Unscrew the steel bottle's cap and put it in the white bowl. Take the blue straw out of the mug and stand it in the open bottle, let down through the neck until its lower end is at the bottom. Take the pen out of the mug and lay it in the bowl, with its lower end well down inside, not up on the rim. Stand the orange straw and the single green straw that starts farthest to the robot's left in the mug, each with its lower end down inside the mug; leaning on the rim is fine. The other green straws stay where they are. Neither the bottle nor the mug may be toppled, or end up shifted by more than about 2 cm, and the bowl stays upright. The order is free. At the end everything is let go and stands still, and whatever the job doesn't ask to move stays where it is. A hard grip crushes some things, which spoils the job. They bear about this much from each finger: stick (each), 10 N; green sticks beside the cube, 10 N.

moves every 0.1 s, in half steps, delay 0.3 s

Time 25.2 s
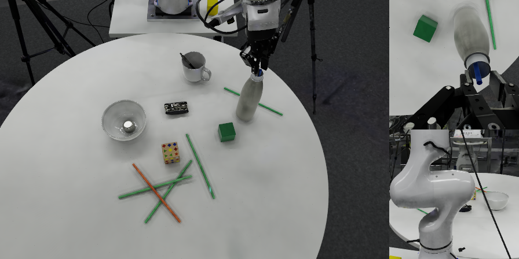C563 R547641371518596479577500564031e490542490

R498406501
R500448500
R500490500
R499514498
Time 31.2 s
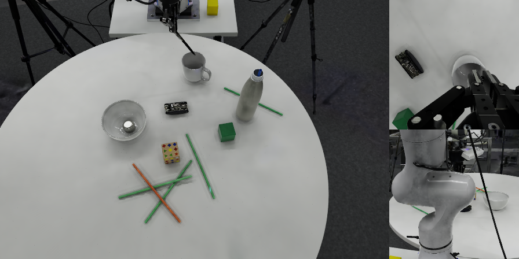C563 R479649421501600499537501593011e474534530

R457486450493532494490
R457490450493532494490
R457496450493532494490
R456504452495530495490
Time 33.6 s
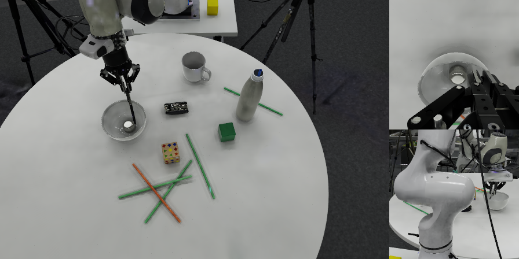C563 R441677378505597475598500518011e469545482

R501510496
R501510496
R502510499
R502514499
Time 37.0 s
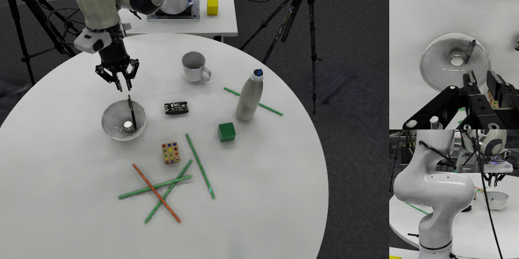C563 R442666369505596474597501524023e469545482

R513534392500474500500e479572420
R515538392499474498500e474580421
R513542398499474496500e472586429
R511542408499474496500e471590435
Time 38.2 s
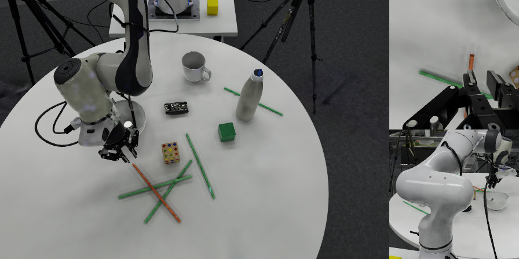C563 R448688319522594475575500566023e458589447

hold
hold
hold
hold
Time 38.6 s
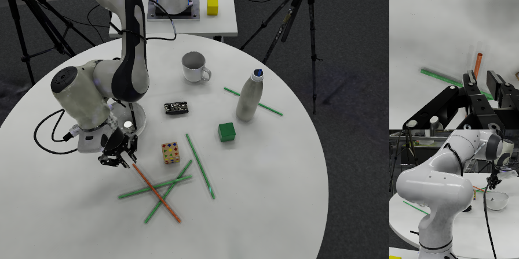C563 R448690317523594475574499568023e456594446

hold
hold
hold
hold
R506516500
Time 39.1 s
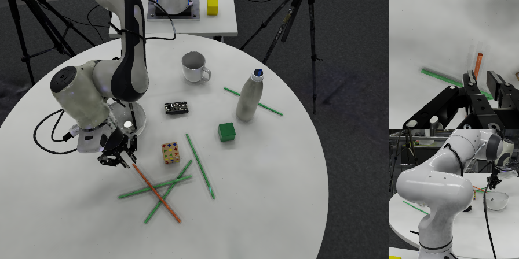C563 R447689317523594475574499568023e456595446

R513530499500502500500
R509530498
R505524495
R501516496
R503520497
R503520497
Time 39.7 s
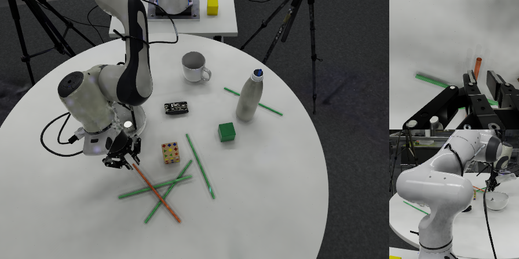C563 R449695317523594475574499567023e457597445

R503516495
R503514495
R503516495
R501514496
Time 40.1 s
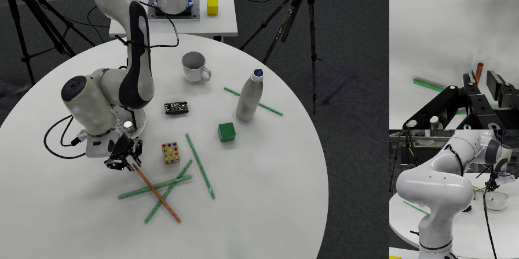C563 R450698317524594475574499567023e457599444

R501508496
R500504498
hold
hold
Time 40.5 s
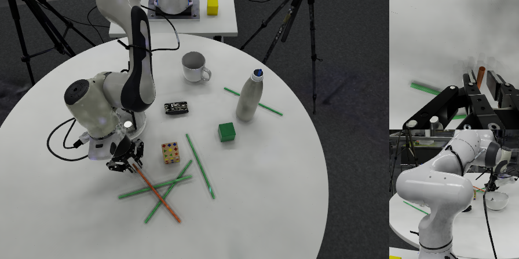C563 R450701317524594475574499567023e457602444

hold
R498502500500502502485
R498500500500502502485
R500500500500502500488
hold
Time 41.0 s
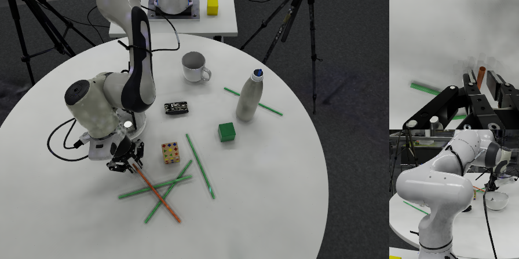C563 R450701316523594475575500567020e457602444

hold
R502498500
R502484500
R500470500
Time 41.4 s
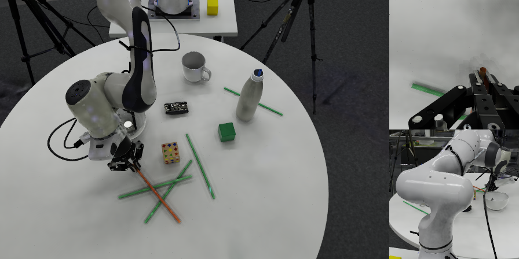C563 R450701316523594475575500566008e458601444

R501436513
R503416528
R505414536
R506426534
R503470519
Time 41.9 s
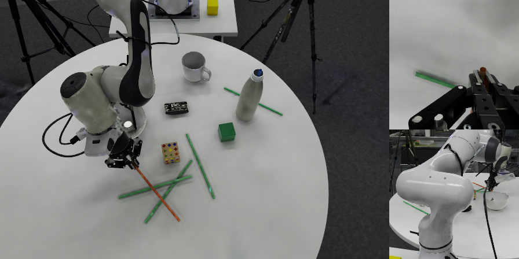C563 R450689318523594475575500566008e458593446

R501494504
R499510496
R499504496
R501498496
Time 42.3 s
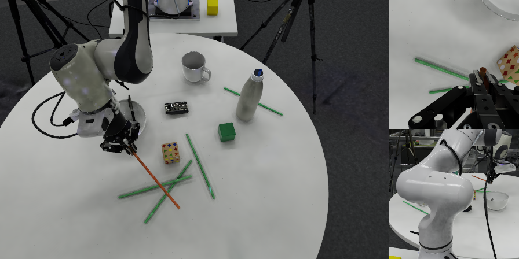C563 R451679323523594475575499566008e458580451

hold
hold
hold
hold
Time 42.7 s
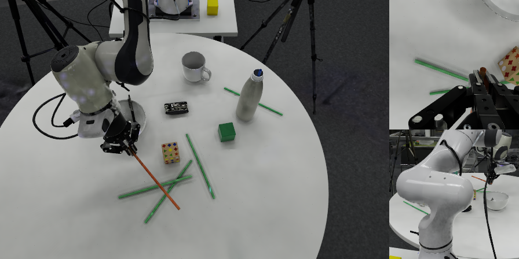C563 R451679323523594475575500566008e458580451

R506486518500492506500
R510470535501484513500
R516448560503476519500
R517442572504472524500
R517444579506472526500
R518444577504472526500
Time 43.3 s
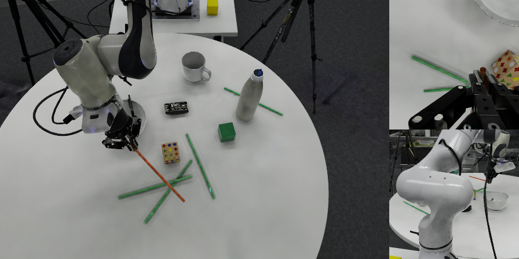C563 R453673328518596478566505575008e461573455

R516442574504470524500
R514442576504470524500
R512444575504472526500
R516444576504472526500
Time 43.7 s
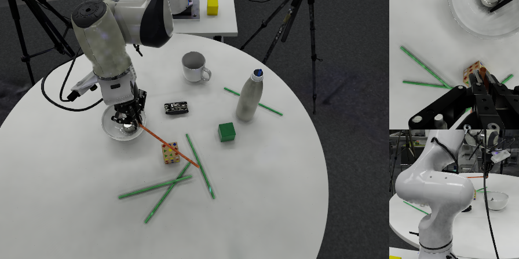C563 R457661343505598483546513588008e467557466

R516444576504472524500
R514442576504472524500
R513442573504470524500
R516442574504470524500
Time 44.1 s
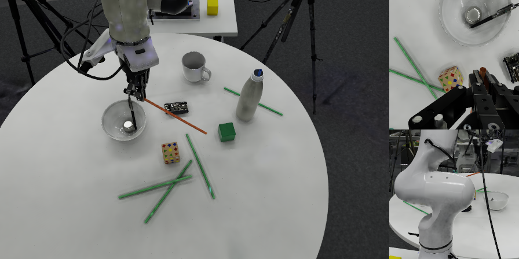C563 R461648358491599486522516596008e472545481

R516444574502472523500
R516448576502472525500
R515460572502474523500
R513468565503476521500
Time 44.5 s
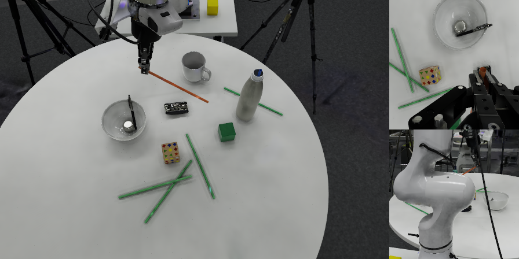C563 R465636373477596485496515599008e476538497

R511480563503474521500
R514484567503472521500
R517492572503472521500
R515496570502472523500
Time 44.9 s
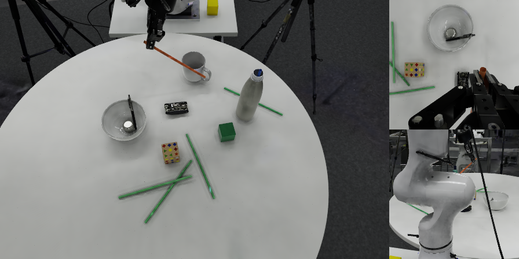C563 R468628386465591481474510596008e478534513

R512512559501478519500
R513524549500482515500
R506548526500490506500
R507566512
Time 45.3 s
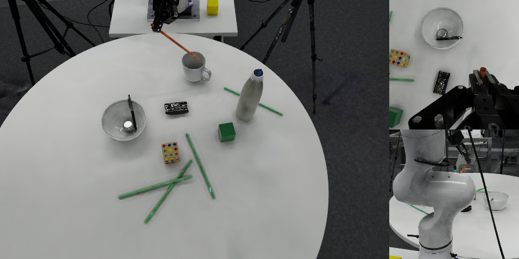C563 R472628400455586475454502589008e479534526

R505570503
R502540499
R501528502
R501530502
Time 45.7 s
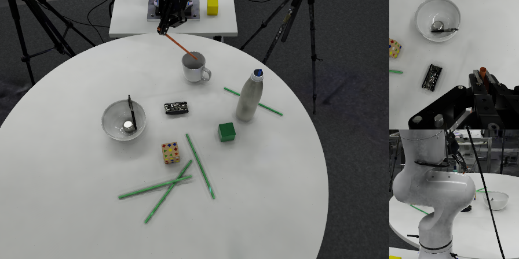C563 R474640404454585473450500586008e480534528

R505544505
R504536501
R500522500
R500518502
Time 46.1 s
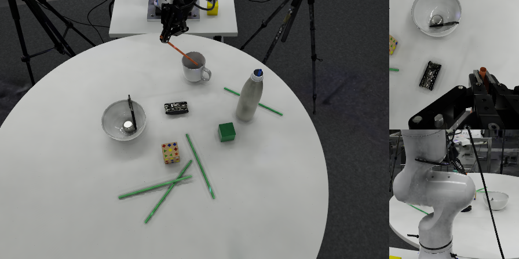C563 R475647405454585473450500586008e480534523

R500518502
R500514502
R500514500
R501514502
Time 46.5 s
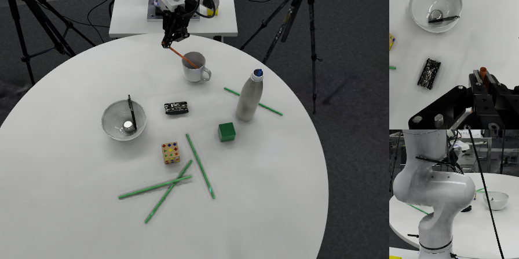C563 R475651405454584473450500586008e480534520

R501516502
R500508502
hold
hold
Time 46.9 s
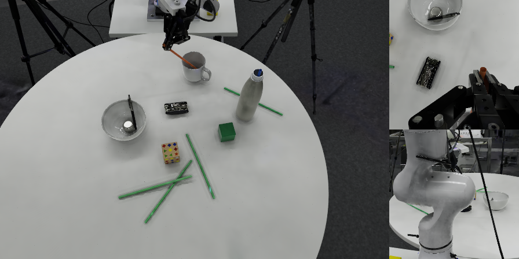C563 R475654405454584473450500586008e480534518

hold
R498500500500500502515
R500500500500500502515
R500500500500500500512
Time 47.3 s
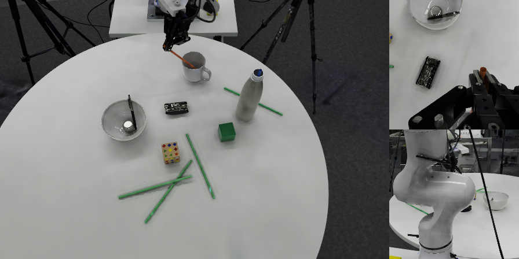C563 R475654405454584473450500586008e480534518

hold
R499472506
R501444513
R500404523
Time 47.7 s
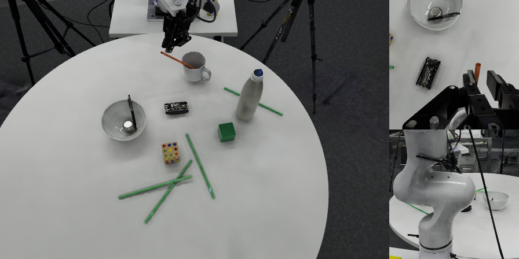C563 R475654405453584473450500586022e481534520

R503392528
R502436517
R500484506
R500516498
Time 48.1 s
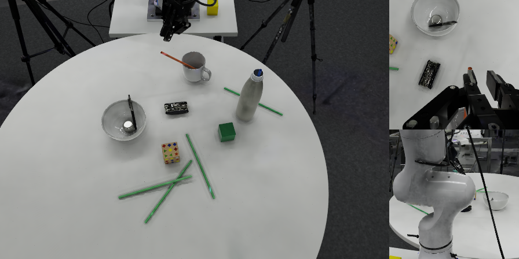C563 R475637408453584472450501586022e480534529

R499502496
R499494498
hold
hold
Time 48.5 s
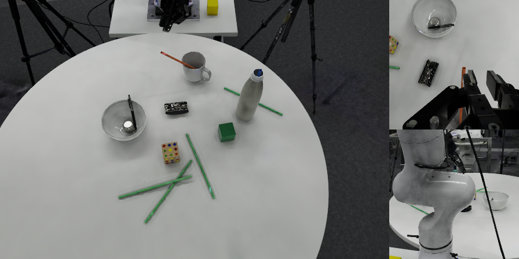C563 R475635409454584473450500586022e480534534

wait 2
R508506500500502498500e500500494
R532526496501506488500e499498479
R565552489502510474500e501496457
R591574482503514462500e502496435
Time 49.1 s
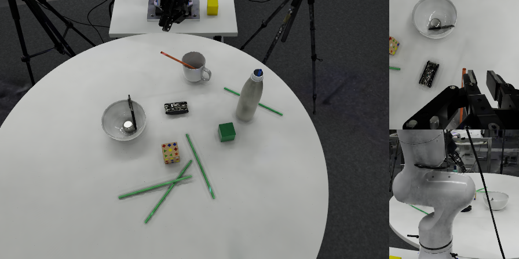C563 R475635409454584473450500587022e480534532

R608584482503522455500e505498421
R622590481504530451500e508502411
R627594480504536450500e510508403
R623594479507542448500e514516396
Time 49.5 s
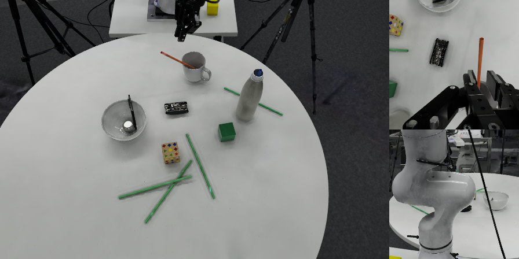C563 R493649406473594478462510592022e480534521

R610594480508548452500e517522399
R596590481508552459500e522530403
R579590483509552465500e523534409
R559586486507550471500e522538419
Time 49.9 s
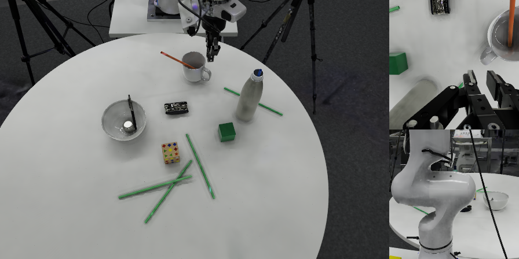C563 R518669403504599486498514599022e483537502

R540576489507548479500e521536431
R529564493506540485500e520534445
R517548496504530491500e516526461
R507530496501518494500e510516476
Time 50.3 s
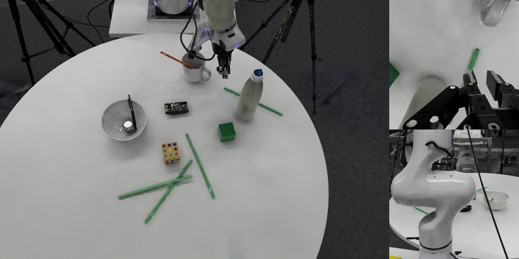C563 R531687401520597488538504592022e488544485

R503510497500506498500e502506490
hold
hold
hold
